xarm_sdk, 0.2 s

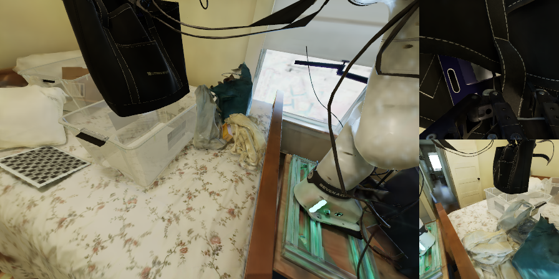R 769 -22 609, 57 10 -82, -18 98 0, 29. Camera 256 481 603, 31 -72 -62, -89 -44 6
arm.set_servo_cartesian([768.9, -22.3, 609.3, -179.9, 35.2, -169.7])
arm.set_gripper_position(278)

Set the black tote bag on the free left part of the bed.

arm.set_servo_cartesian([728.3, 8.2, 610.3, -179.8, 34.9, -161.2])
arm.set_gripper_position(3)
